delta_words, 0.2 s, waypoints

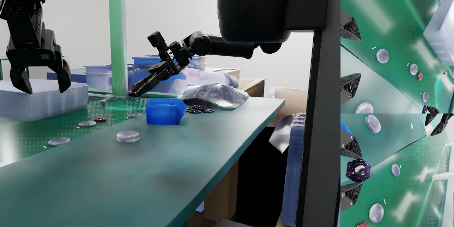R -120 167 1061, -63 49 -60, -59 20 78, 44. L -286 106 709, -15 71 69, 98 0 21, 60. Camera 257, 0 22 98, 100 0 0

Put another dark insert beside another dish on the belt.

R left 63 down 26 near 63 tipnear 2 cw 1 tipright 2 close 44 L right 0 open 1
